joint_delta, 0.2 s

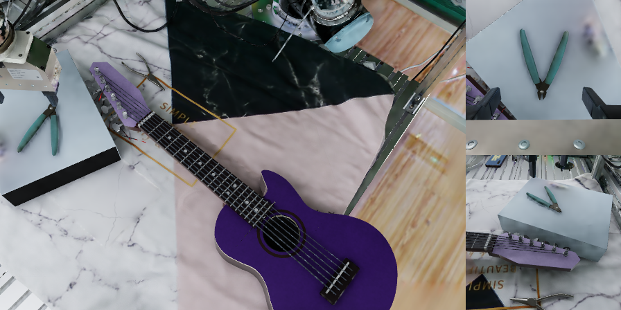R joints -24 -62 61 -89 -91 -60, 671 -181 161, -1 0 -100, 59 -81 0, 87. Camera 795 335 758, -40 -24 -88, -61 79 6

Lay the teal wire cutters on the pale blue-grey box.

R500500507493500500501
